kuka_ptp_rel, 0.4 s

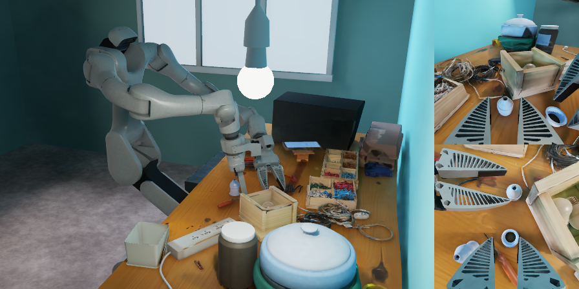R joints -9 -38 -82 -80 125 -67 -42, 553 -86 58, 15 18 -97, 45 -89 -10, 49. L joints 49 37 50 -82 -37 21 -27, 655 -22 60, 48 -73 -49, -83 -56 0, 58. Camera 1074 -1590 828, -36 87 -34, 92 39 0

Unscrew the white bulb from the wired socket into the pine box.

R: PTP_REL {A1 -4.13, A2 -18.53, A3 4.21, A4 -22.69, A5 9.00, A6 19.65, A7 -3.09}
R: GRIP(49.1)
L: PTP_REL {A1 -8.41, A2 0.99, A3 -5.01, A4 -15.78, A5 -12.70, A6 43.83, A7 15.14}
L: GRIP(58.2)
